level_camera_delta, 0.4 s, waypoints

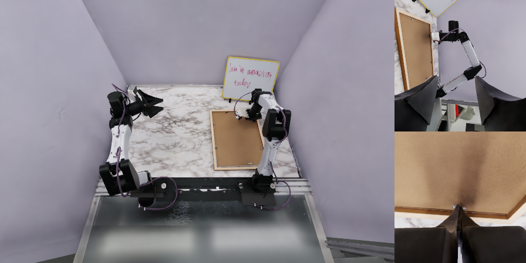R 392 929 614, -5 100 -1, -16 0 99, 0. L -177 633 515, 78 12 61, 13 -99 2, 59. Camera 959, 1 87 49, 100 -1 0

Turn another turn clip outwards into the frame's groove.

R502507501499541501500 L500500500500500500501
